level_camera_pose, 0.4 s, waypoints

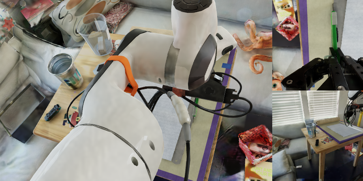R 43 642 399, 3 100 8, -93 0 36, 8. Camera 724, -19 82 54, 97 22 0
R511660350503600508407500536008

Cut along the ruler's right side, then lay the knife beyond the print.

R512660354503600508407500536000
